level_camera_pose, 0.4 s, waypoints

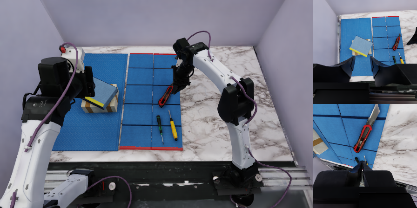R 87 745 498, -28 96 5, 96 28 0, 0. L -257 554 396, 3 54 84, 100 1 -4, 48. Camera 851, 0 87 49, 100 0 0
R522686374472596505596528500000 L436639349503554584600501496048

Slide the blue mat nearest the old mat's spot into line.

R525695372476597499597524500000
